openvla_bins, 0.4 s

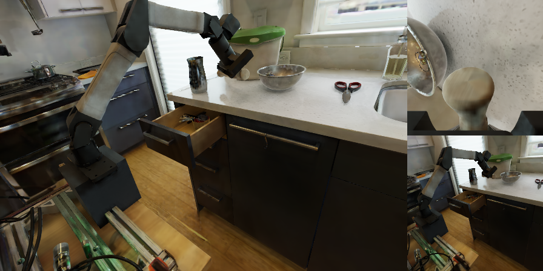R 126 -268 845, 55 45 70, -69 72 9, 36. Camera 314, -13 -85 -50

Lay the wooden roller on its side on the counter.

132 150 137 133 122 153 0
